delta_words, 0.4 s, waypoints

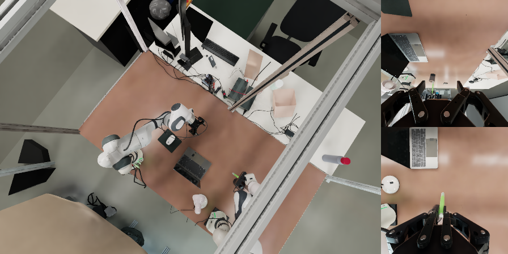R 424 1256 -329, -8 100 4, 57 2 82, 14. L 89 1173 77, 53 76 -38, 58 0 81, 86. Camera 1528, 0 100 9, 100 0 0

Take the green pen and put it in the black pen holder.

R right 62 down 12 near 99 tipnear 2 tipright 5 close 14 L left 2 ccw 1 open 1
